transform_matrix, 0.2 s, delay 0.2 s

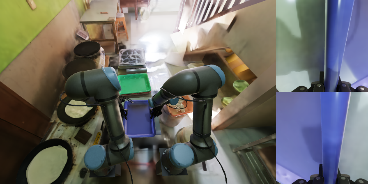R 361 -135 48, -47 40 -79, 1 -89 -46, 17. L 359 113 45, -46 -40 -79, 1 -89 45, 18. Camera -122 0 1053, 62 -1 -79, -2 -100 -1
right matrix: 0.883 0.012 -0.469 0.361 0.225 -0.888 0.400 -0.135 -0.412 -0.459 -0.787 0.048; gripper: 0.017
left matrix: 0.887 0.007 -0.462 0.359 -0.203 -0.892 -0.403 0.113 -0.415 0.452 -0.790 0.045; gripper: 0.018

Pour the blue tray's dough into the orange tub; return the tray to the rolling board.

right matrix: 0.882 0.012 -0.471 0.360 0.225 -0.889 0.399 -0.136 -0.414 -0.458 -0.787 0.043; gripper: 0.000
left matrix: 0.886 0.009 -0.464 0.359 -0.202 -0.893 -0.403 0.114 -0.418 0.451 -0.789 0.040; gripper: 0.000
